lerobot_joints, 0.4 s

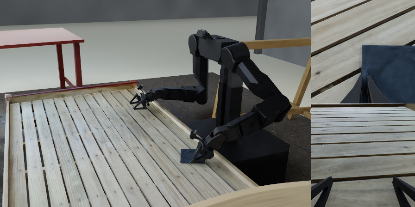R joints 5 5 -2 -104 -4 -1 33, 435 -247 51, 92 -5 -40, -5 -100 1, 99. L joints -12 -57 2 83 48 -32 -33, 357 467 20, 58 -27 -77, -44 -90 -2, 8. Camera 1004 1679 794, -33 -88 -34, -94 35 0
{"right_j1.pos": 5.1, "right_j2.pos": 4.6, "right_j3.pos": -2.2, "right_j4.pos": -104.1, "right_j5.pos": -3.9, "right_j6.pos": -1.2, "right_j7.pos": 32.6, "right_grip.pos": 99, "left_j1.pos": -12.3, "left_j2.pos": -57.1, "left_j3.pos": 1.8, "left_j4.pos": 82.7, "left_j5.pos": 48.3, "left_j6.pos": -31.5, "left_j7.pos": -32.9, "left_grip.pos": 8}

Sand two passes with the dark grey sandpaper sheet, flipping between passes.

{"right_j1.pos": 5.1, "right_j2.pos": 4.6, "right_j3.pos": -2.2, "right_j4.pos": -104.1, "right_j5.pos": -3.9, "right_j6.pos": -1.2, "right_j7.pos": 32.6, "right_grip.pos": 99, "left_j1.pos": -12.3, "left_j2.pos": -50.9, "left_j3.pos": -0.6, "left_j4.pos": 94.5, "left_j5.pos": 46.1, "left_j6.pos": -22.5, "left_j7.pos": -39.3, "left_grip.pos": 0}
